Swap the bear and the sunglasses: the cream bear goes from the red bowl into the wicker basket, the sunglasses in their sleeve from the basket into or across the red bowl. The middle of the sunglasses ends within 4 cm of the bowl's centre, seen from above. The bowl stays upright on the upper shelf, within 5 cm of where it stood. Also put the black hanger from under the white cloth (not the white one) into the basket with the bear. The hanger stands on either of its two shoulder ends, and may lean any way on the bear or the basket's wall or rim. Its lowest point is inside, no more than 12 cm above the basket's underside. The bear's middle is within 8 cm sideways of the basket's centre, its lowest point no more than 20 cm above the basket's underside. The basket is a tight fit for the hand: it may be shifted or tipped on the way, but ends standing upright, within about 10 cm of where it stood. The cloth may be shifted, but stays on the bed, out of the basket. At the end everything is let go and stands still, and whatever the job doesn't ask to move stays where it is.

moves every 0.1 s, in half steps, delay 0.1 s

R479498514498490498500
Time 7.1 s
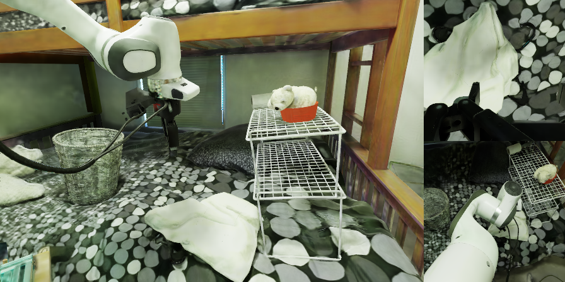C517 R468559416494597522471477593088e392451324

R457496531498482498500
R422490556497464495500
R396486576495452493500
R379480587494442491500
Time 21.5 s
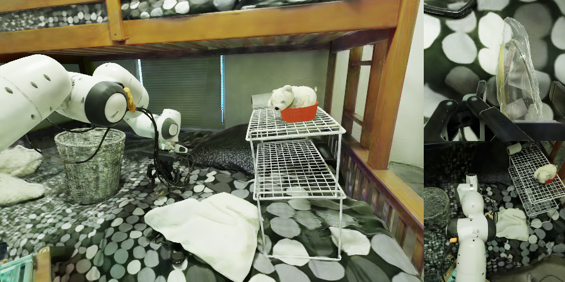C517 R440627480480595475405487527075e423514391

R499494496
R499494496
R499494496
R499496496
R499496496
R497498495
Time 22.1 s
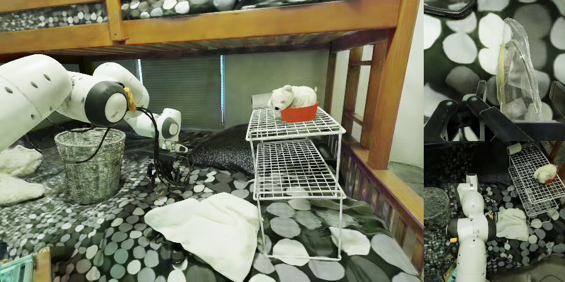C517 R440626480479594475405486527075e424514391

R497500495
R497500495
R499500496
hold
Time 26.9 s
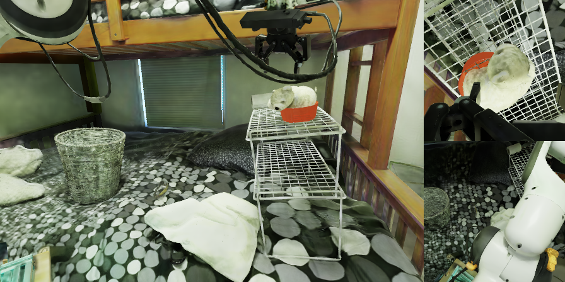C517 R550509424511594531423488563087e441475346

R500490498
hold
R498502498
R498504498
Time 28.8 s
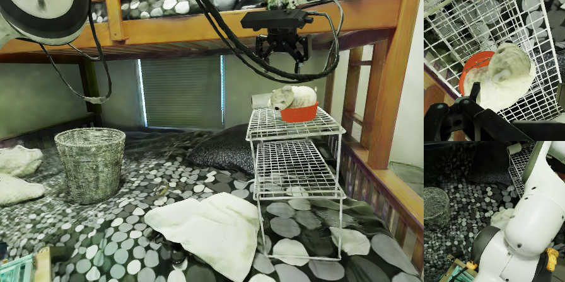C517 R551510424511594531422489562087e441475346

R507554495
R504546501
R503538505
R503532507
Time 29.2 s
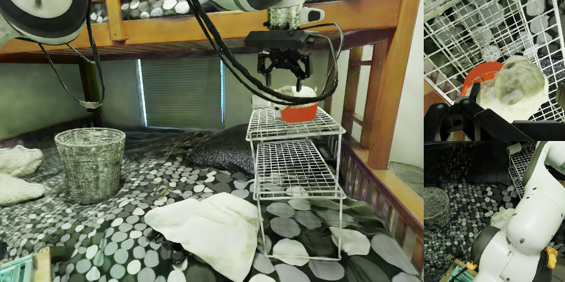C517 R552521424511595530422489561087e441475346

R502530511
R502526513
R504522513
R504518513
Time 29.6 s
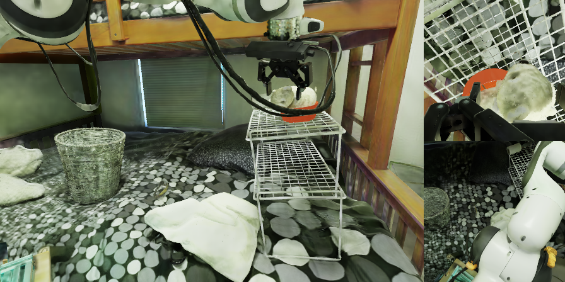C517 R553526425510595530422489562087e441475346

R506512513
R506512513
R508514514
R508514514
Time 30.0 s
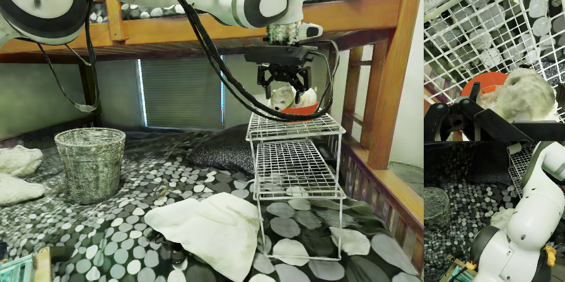C517 R552529425510595530422489562087e440475347

R508510512
R508506512
R508502512
R508500512
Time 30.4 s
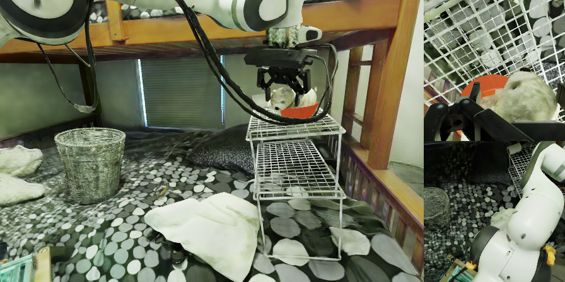C517 R553530426511595530422489562087e440475347

R506500509504498499460
R505500507502498498460
R503500505502500500460
R504500501500500500460
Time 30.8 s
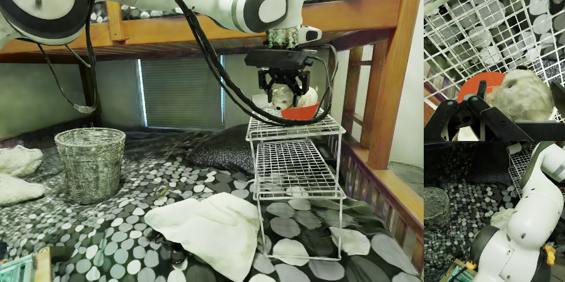C517 R553530427511594531421489561070e440475347

R504500499500500500460
R502500498500500500460
R502500498500500500460
R502500498500500500460
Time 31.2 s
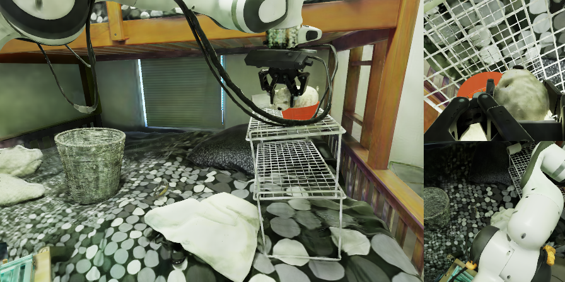C517 R553530427512594532421489561059e441475347

hold
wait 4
R500474498
R498450498
R494420497
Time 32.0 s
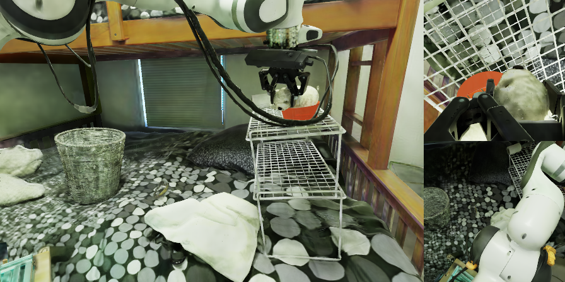C517 R554529427512594532421489561059e441475347

R487400495
R462392499498492502490
R440392505495486503490
R395424514493470503490
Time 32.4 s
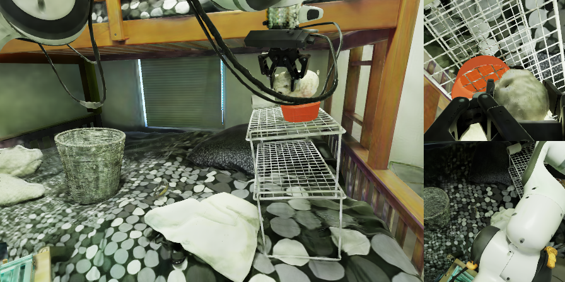C517 R552517427511594533420489559058e440475346

R360454520490458500490
R331488522488448500490
R309512518485442501490
R298524512485440501490
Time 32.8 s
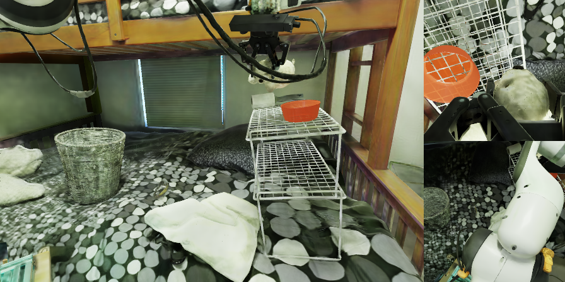C517 R536510434504594533409490541058e434470346

R295528505485440501490
R296528501486442499490
R298528502488442500490
R302528505488440498490
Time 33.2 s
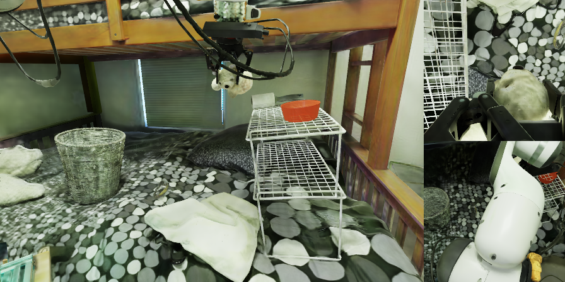C517 R509514440494596528401491510058e423462343

R305528507490440498490
R310530514491440496490
R315530517491440496490
R321528522491440494490
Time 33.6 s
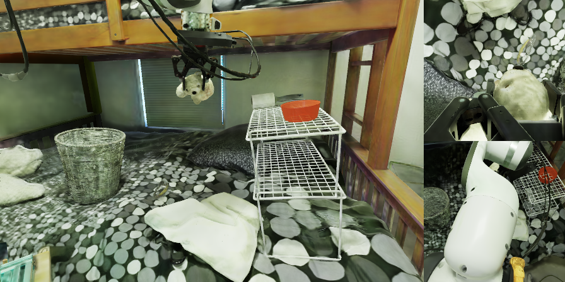C517 R482518447487597521403492479058e413458342

R326528526491440494490
R333528531491442492490
R339528534492440490490
R344528537492440490490
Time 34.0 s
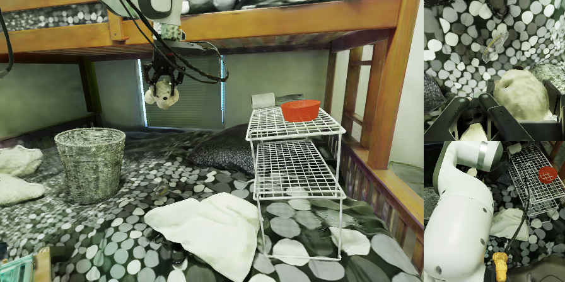C517 R455523456483598513414492449058e407456343

R347528542492440490490
R352530551492440490490
R356532558492440490490
R360530569492440490490
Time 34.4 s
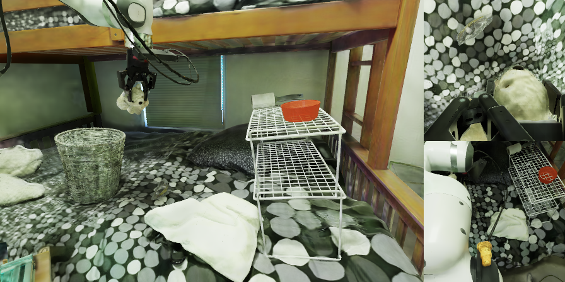C517 R430527464484599506434493425058e404457347

R363528577494440491490
R364526582493440493490
R366526584493440493490
R370524585491440492490
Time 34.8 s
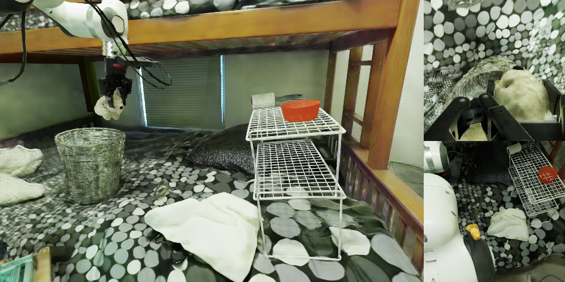C517 R407533476488599499460495408057e404462357

R371524587491442492490
R394518575493452495490
R417514563495464495490
R456506538494478497490
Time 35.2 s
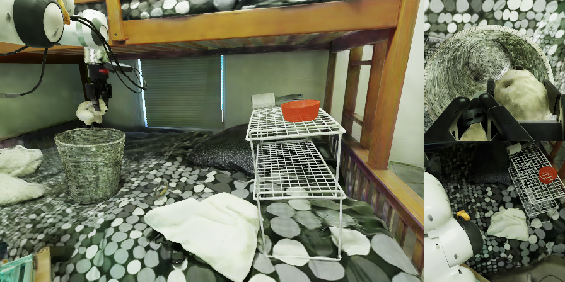C517 R388537487493600494488494401057e403471371

R484496521496488497490
R498488508496494497490
R502486500
R499486496
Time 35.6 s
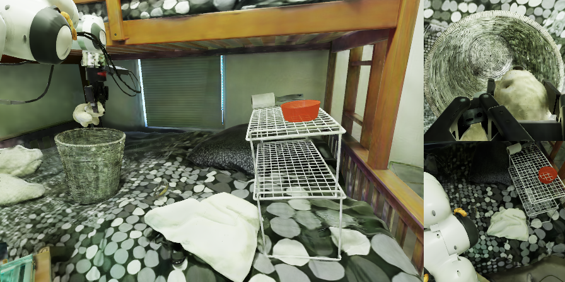C517 R384539492493599493494493400057e402477377

R495488493
R495492495
R496496497
hold
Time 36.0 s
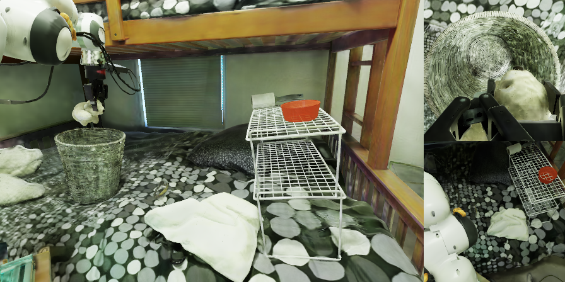C517 R384537491494600492496492400057e402477378

hold
R504502499
hold
hold
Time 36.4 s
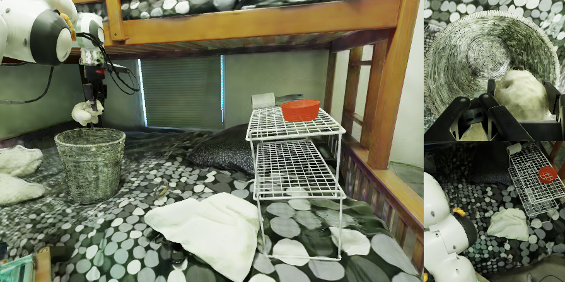C517 R384537491494600492496492400057e401477378

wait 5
R492524498500504498490
R488550500501504496490
R482578501501506494490
R477598502504506491490
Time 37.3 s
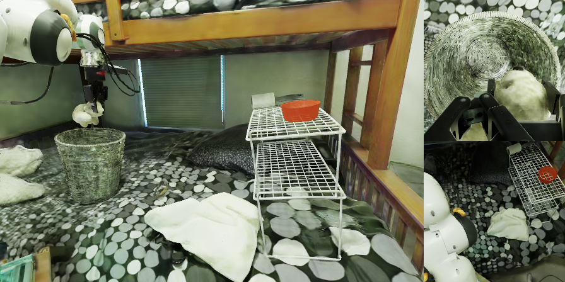C517 R383540491495599491495491401056e401477378

R479596502504506491490
R480598500504506491490
R480596500504506489490
R484588501504504491490
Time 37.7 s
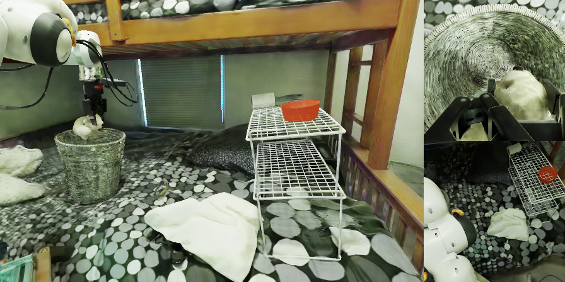C517 R380554491498600492492491401056e401478379

R482592501504504491490
R480594500506504491490
R482584501505504493490
R480588500503504493490
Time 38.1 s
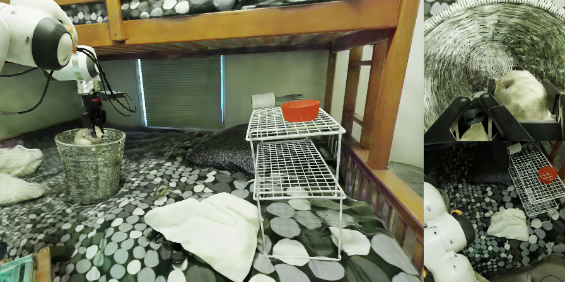C517 R378566491502600492490492401056e400480381

R480592500503502493490
R482578501505502495490
R480584500505502497490
R480588498505502497490
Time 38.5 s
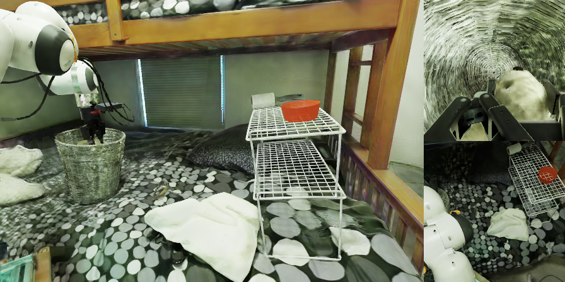C517 R375578491505600492489493401056e399483383

R484572499
R482578499503500496490
R480584498503500494490
R482570499
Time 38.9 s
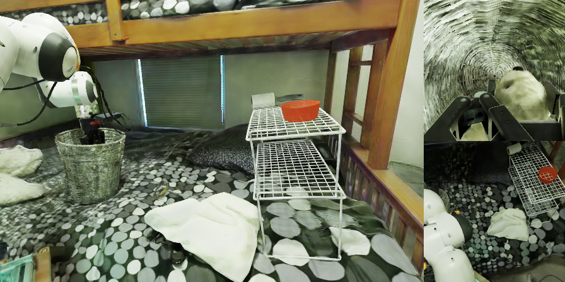C517 R373589491506599492488493401056e398486386

R480572498
R480566498
R482562501
R479552502506502499460
